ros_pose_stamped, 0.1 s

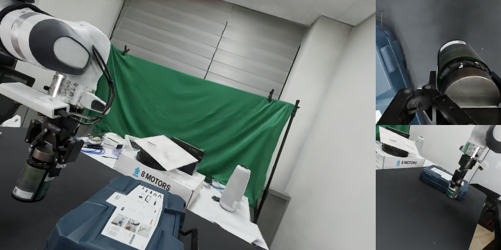R 453 4 141, -2 0 -100, 3 100 0, 65. Camera 94 -361 375, 98 21 -3, 20 -91 37
pose: {position: {x: 0.4528, y: 0.0042, z: 0.1405}, orientation: {x: -0.014, y: -1.000, z: -0.001, w: 0.008}}
gripper: {position: 0.0647}

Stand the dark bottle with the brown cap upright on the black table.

pose: {position: {x: 0.4690, y: 0.0087, z: 0.1064}, orientation: {x: -0.025, y: -1.000, z: 0.000, w: -0.001}}
gripper: {position: 0.0244}
